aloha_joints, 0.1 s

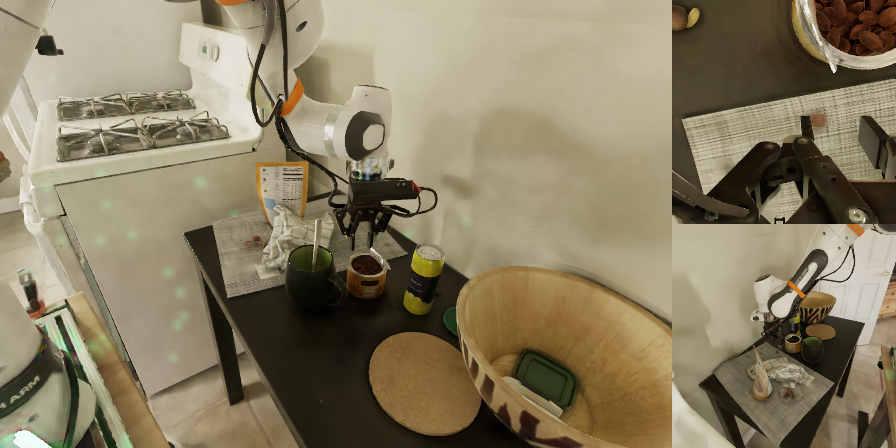R joints -5 36 6 -105 -13 136 -49, 623 -11 50, -8 -11 -99, -86 52 2, 40. Camera 105 -426 519, 61 59 -53, 72 -70 5
[-0.083, 0.633, 0.100, -1.831, -0.233, 2.377, -0.859, 0.45]

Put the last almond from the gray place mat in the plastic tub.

[-0.087, 0.680, 0.102, -1.810, -0.246, 2.420, -0.882, 0.44]
